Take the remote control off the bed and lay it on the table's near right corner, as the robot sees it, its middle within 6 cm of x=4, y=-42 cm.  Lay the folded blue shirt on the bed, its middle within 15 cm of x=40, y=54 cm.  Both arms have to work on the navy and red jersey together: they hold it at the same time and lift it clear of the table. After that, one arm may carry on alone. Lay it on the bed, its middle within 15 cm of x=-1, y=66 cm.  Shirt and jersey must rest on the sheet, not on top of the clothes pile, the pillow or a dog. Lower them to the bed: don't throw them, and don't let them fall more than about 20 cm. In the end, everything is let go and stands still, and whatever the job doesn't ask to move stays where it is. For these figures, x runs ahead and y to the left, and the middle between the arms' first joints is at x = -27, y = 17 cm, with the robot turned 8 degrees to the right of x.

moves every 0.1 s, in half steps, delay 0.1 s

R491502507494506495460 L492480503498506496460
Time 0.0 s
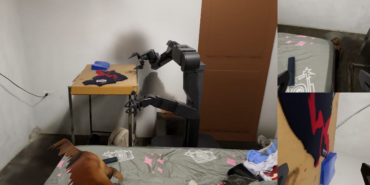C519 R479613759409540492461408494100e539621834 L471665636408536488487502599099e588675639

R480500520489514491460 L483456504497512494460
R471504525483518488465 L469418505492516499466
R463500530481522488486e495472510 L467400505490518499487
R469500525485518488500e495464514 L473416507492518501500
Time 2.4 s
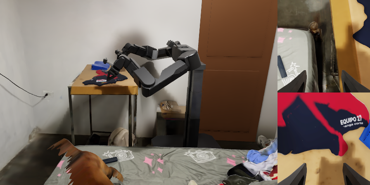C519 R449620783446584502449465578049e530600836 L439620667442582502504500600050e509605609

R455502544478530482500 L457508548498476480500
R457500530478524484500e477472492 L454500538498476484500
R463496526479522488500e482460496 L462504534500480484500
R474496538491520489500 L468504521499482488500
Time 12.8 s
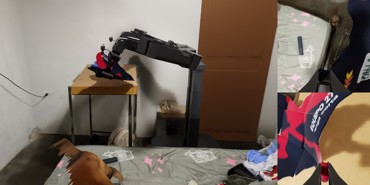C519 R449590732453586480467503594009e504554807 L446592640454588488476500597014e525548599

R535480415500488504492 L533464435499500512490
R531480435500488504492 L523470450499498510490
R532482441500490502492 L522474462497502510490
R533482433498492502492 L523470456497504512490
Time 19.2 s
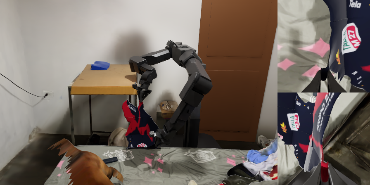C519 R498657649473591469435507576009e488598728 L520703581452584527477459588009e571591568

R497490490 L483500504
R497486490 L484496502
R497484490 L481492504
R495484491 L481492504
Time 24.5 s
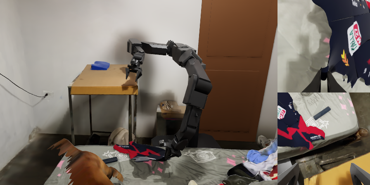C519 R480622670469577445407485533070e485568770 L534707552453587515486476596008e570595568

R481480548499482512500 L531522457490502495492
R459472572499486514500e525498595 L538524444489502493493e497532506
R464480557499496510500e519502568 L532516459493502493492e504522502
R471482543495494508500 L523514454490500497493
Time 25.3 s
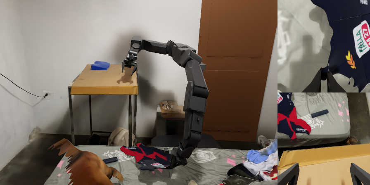C519 R472616689473572436404474512070e493566796 L540713540455589511489482598008e567606570

R473480550497484512500 L529516449488502495493
R452476574497490514500e538506566 L532522441486502495493
R450482559499502508500e527508547 L526514458490502495493
R461482544495498508500 L519506468488500495493
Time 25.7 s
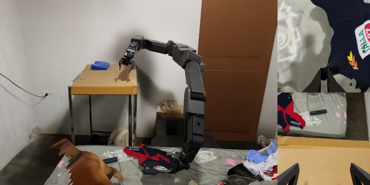C519 R467613700475570433405468502070e498566805 L544716533456589509490486598008e566614573

R475488548497484510500 L512500485
R459484570497488510500 L511498493
R454482556497502508500 L511498493
R459478548497500508500 L511498495
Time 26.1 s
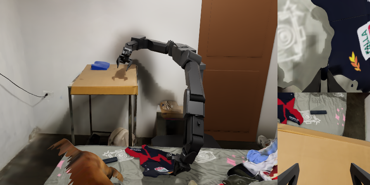C519 R462612709479567429407463493070e503567812 L544717531456590506490488599008e565616574

R471474551495486512500 L511498493
R453470566495490514500e523508530 L509498495
R454474558497500510500 L508500497
R466480539495500506500 L506500497
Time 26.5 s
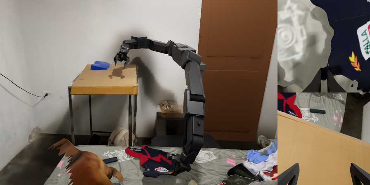C519 R457609718481565426411457485070e506567816 L545717531457590506490489599008e565616574

R483496532497492506500 L504500498
R476492536497496506500
R476494536
R481496528498500502500
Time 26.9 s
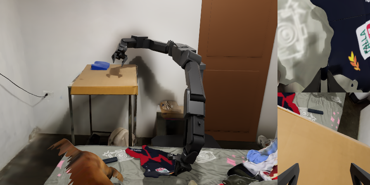C519 R454607724483563424414453481070e508567818 L545717531457590506490489599008e566616574

R486496523
R486496521498500504500
R488498521
R490498521498500502500
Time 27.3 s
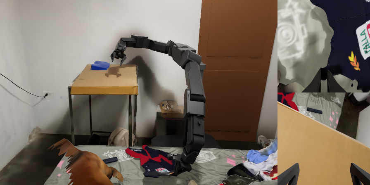C519 R451606727483562424415451479070e508568819 L545717531457590506490489599008e566616574

R490498521
R492500515
R495502510
R497502508
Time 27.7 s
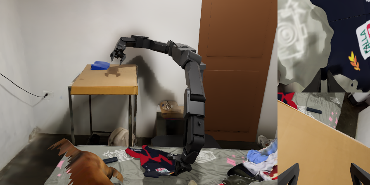C519 R450605729483562423416450479070e509568819 L545717531457590506490489599008e566616574

R497502506
R497502506
R497502506
R497502508
R498502504
hold
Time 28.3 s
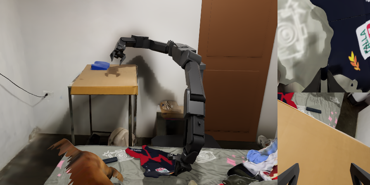C519 R450605730483562423416450479070e509568820 L545717531457590506490489599008e566616574

hold
hold
hold
L500500500502500500540
L500500500502500500540
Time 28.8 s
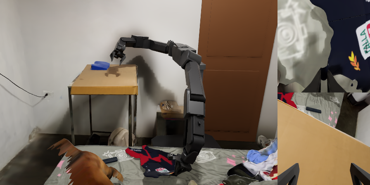C519 R450605730483562423416450479070e509568820 L545717531457590506490488599013e566616574

L501500492498500500540
L500500498498500500532
L500502502500500500519
L497504512504502500508
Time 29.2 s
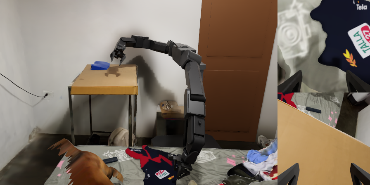C519 R450605730483562423416450479070e509568820 L546716529457590504489490599066e566616574

L497504506
hold
hold
hold
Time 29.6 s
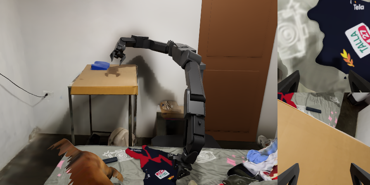C519 R450605730483562423416450479070e509568820 L546716530457590506490489599070e566616574

hold
L504470498
L508442501
L505398511505496507500
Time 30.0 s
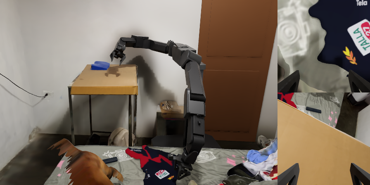C519 R450605730483562423416450479070e509568820 L546715530459591504491491599070e567612573

L513382509504496504500
L492388537506496505500
L462396554505496509500
L428438577509498513500
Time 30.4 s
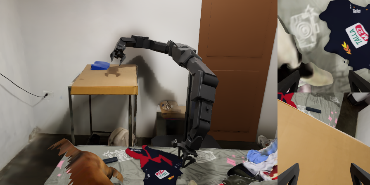C519 R450605730483562423416450479070e509568820 L550693527461592499486496599070e579587567

L420478578507498513500
L415500584509502509500
L437496564509502509500
L436496552505500509500
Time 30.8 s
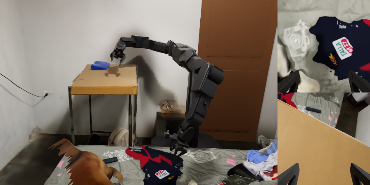C519 R450605730483562423416450479070e509568820 L539687536457590498484494599070e585578567

L437500550501498506500
L415498568503500510500
L433500564505502509500
L437498562507502507500
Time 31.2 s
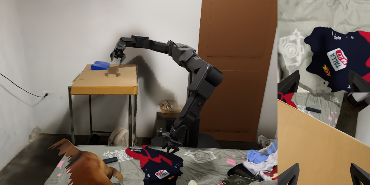C519 R450605730483562423416450479070e509568820 L529688542455589494481496598070e584579567

L436498552501498506500
L419496562501500510500
L435498564507502507500
L437496562507502507500
